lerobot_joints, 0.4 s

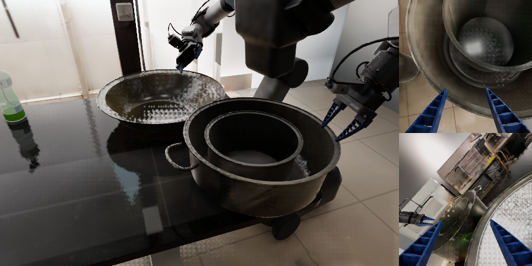R joints -20 -58 37 -118 39 -13 42, 383 -1 259, 45 89 -6, 62 -36 -69, 79. L joints -56 127 -102 -88 -8 -46 -1, 231 580 220, 48 -18 -86, -31 -95 3, 63. Camera 857 947 613, -41 -73 -54, -88 48 1
{"right_j1.pos": -20.2, "right_j2.pos": -57.8, "right_j3.pos": 37.4, "right_j4.pos": -117.8, "right_j5.pos": 39.4, "right_j6.pos": -12.6, "right_j7.pos": 41.7, "right_grip.pos": 78, "left_j1.pos": -56.3, "left_j2.pos": 127.2, "left_j3.pos": -101.5, "left_j4.pos": -87.6, "left_j5.pos": -7.6, "left_j6.pos": -46.5, "left_j7.pos": -1.4, "left_grip.pos": 62}

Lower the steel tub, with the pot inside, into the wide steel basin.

{"right_j1.pos": -57.1, "right_j2.pos": -62.4, "right_j3.pos": 75.7, "right_j4.pos": -126.0, "right_j5.pos": 25.3, "right_j6.pos": 22.6, "right_j7.pos": 40.8, "right_grip.pos": 70, "left_j1.pos": -56.5, "left_j2.pos": 124.4, "left_j3.pos": -103.1, "left_j4.pos": -83.1, "left_j5.pos": -2.5, "left_j6.pos": -45.0, "left_j7.pos": -7.0, "left_grip.pos": 70}
